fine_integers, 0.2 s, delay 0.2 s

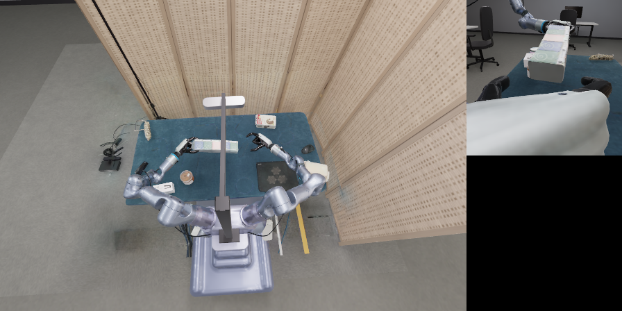R 454 -156 236, -18 98 -9, 98 18 2, 94, tips -1 75 137, -8 155 143, -18 87 88, -34 86 78, -51 86 70. L 441 169 253, -11 -99 8, 99 -12 -4, 68, tips -8 90 123, 2 146 142, 15 85 91, 30 85 78, 46 87 67. Camera -184 -21 1300, 46 -2 -89, -5 -100 0
45355,-15641,23590,-11202,-13703,-10521,9416,-54,7467,13704,-809,15469,14311,-1764,8729,8783,-3354,8615,7793,-5052,8574,7025,44078,16873,25297,12142,11285,-13636,6823,-816,8950,12323,232,14594,14229,1513,8451,9110,2958,8546,7760,4607,8734,6709

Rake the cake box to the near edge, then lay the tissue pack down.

45368,-15368,23615,-10905,-13316,-10742,9949,-53,7494,13689,-812,15447,14316,-1764,8729,8783,-3355,8615,7796,-5051,8574,7023,44606,15051,25327,11821,10766,-13985,2465,-813,8888,12394,233,14586,14230,1513,8451,9110,2957,8546,7758,4607,8734,6709
